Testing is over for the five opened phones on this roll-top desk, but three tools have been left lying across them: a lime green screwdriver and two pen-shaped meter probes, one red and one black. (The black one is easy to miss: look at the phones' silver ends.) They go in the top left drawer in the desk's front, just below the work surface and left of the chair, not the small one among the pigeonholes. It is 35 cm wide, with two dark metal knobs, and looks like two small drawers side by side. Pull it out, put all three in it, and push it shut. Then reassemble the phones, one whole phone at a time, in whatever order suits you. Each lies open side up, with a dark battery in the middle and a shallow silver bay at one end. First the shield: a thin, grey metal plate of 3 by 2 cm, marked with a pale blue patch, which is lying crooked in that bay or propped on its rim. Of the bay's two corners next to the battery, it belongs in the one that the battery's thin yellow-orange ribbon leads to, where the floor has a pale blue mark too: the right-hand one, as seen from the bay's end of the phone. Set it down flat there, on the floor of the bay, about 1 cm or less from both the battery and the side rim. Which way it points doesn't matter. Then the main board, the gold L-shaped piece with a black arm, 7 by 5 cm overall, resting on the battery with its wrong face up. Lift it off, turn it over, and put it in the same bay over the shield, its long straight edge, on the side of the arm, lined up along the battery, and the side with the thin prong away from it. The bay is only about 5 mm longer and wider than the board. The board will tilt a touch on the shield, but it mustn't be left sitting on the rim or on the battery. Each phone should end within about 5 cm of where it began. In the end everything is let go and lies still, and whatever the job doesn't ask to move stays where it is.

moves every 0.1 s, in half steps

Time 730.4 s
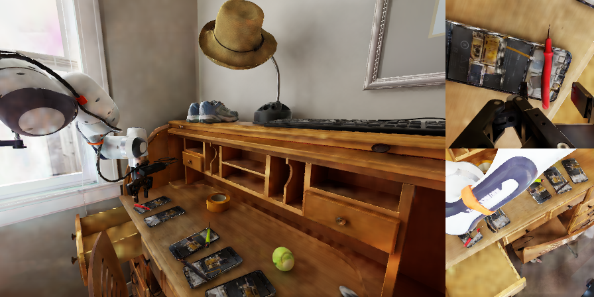C511 R399605460499600500456499410049e393488353

hold
hold
hold
hold
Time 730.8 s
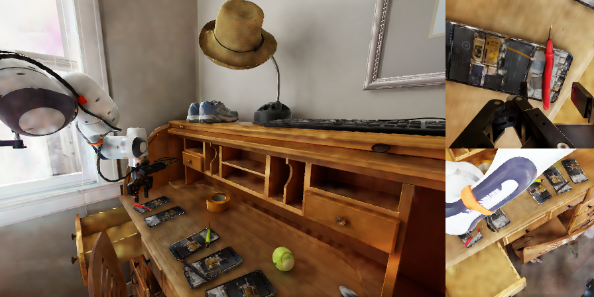C511 R399604460499600499457499410049e393488353

R499508496500500500484
R500516494500498500484
R501530491500498500487
R501540491500496500495
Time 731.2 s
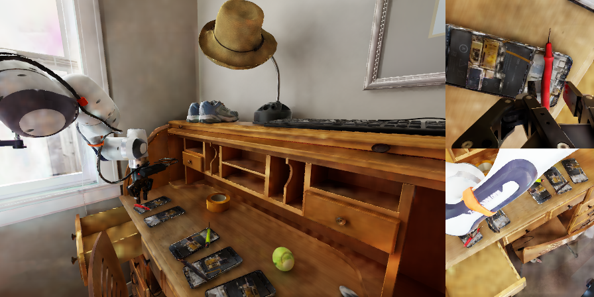C511 R400607459500600498457499410033e393489353

R498544494
R496542501
R496532506
R497524510
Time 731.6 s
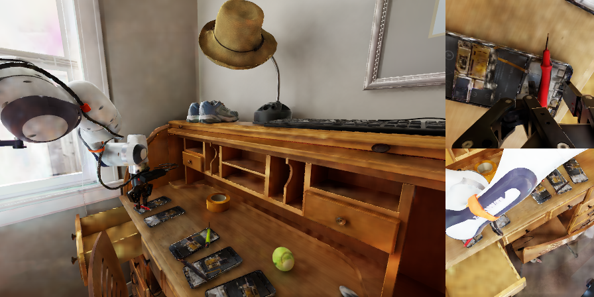C511 R400613457500600497458497409032e394492354

R498512511507500502500
R498506513506500500500
R498502511
R498500511
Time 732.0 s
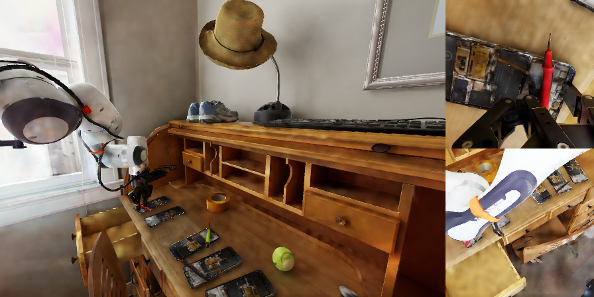C511 R400614457500600497459498409032e394492354

R498500511
R500500511
R498500507
hold
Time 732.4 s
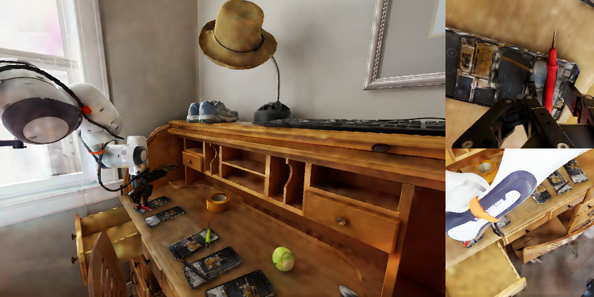C511 R400614459500600499459499409032e394493355

hold
hold
hold
hold
hold
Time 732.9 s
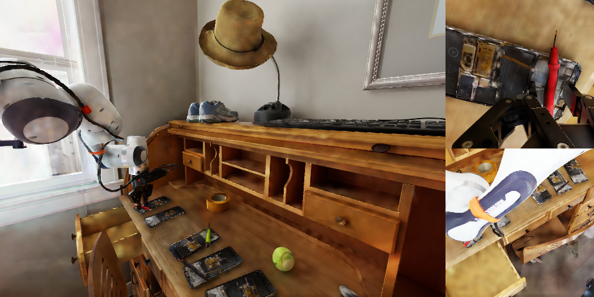C511 R400614459500600500458500409032e394493355

R499500496501500502468
R499500498501500502468
R499500498500500500471
R499500498498500501480
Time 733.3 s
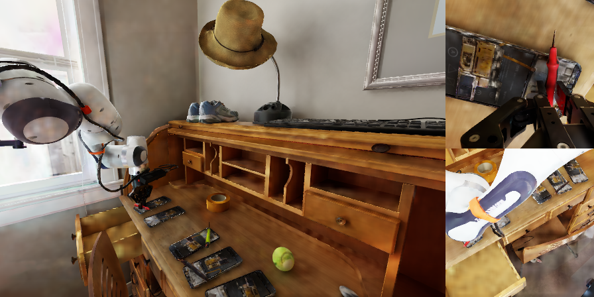C511 R400614459500600500458500409014e394492355

R499500498498500501487
R499500498498500501487
R499492498498500501487
R499486498
R499468496
R497450497498502501490
R474436498498516501490
R453428498498530501490
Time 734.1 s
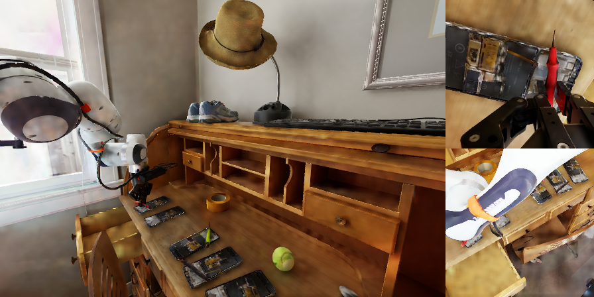C511 R398610461500600501455501411014e394491355

R409440496496554501490
R375454495494572502490
R348468496494586500490
R333478501496594499490
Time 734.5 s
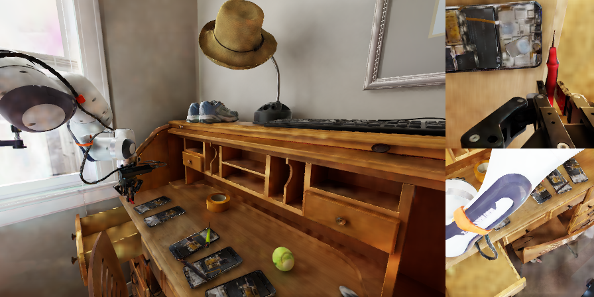C511 R380606463498600501427499432014e388486357

R334482503497600499490
R342486502497602497490e401442539
R367502500497592497490e408456539
R388518501498582494490
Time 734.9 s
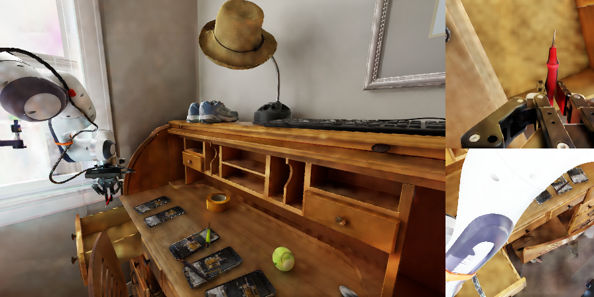C511 R355608465498600500403498474014e377483364

R425556499499560496490
R456590496499542496490
R483626495499526498490
R496652499498514501490
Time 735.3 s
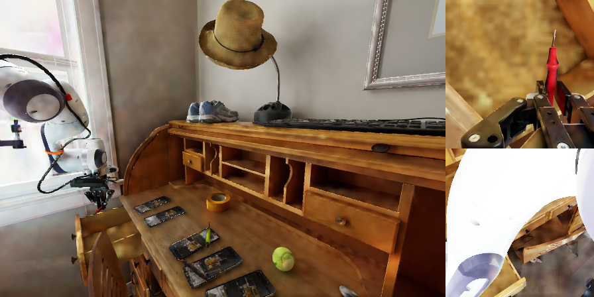C511 R347620463500600500400500495014e370487370

R500668506501506502490
R501674515
R500658519
R499638522e475614543
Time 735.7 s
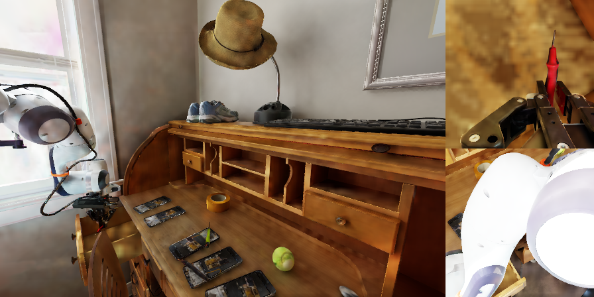C511 R347644461498600500400498497013e370501376

R498600524e473588533
R498570526
R496540525
R499522522
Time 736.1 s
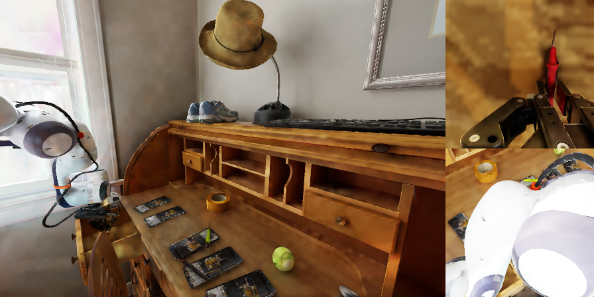C511 R347655463499600500400499497013e368510380

R500510517
R500506513
R499506509
R498506507
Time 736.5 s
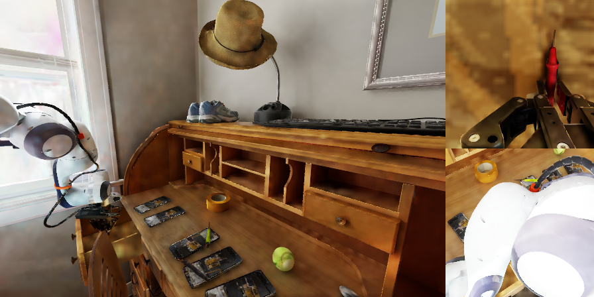C511 R347655464499600501400499498013e367511380

R498508507
R498506505
R499506503
hold
